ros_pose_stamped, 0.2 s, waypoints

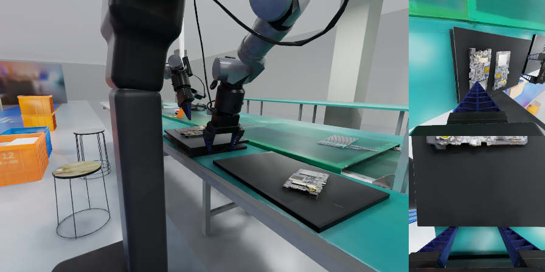R 200 -148 14, 2 34 -94, 100 -8 -1, 87. L 235 158 91, 8 -44 -90, -2 -90 44, 0. Camera -213 -724 232, 50 83 -23, 86 -52 0
right_pose: {position: {x: 0.2004, y: -0.1482, z: 0.0140}, orientation: {x: -0.723, y: -0.668, z: -0.125, w: 0.122}}
right_gripper: {position: 0.0869}
left_pose: {position: {x: 0.2353, y: 0.1578, z: 0.0907}, orientation: {x: 0.974, y: -0.003, z: 0.042, w: 0.225}}
left_gripper: {position: 0.0000}

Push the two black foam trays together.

right_pose: {position: {x: 0.2063, y: -0.1362, z: 0.0160}, orientation: {x: -0.720, y: -0.671, z: -0.131, w: 0.124}}
right_gripper: {position: 0.0858}
left_pose: {position: {x: 0.2352, y: 0.1577, z: 0.0908}, orientation: {x: 0.974, y: -0.003, z: 0.042, w: 0.225}}
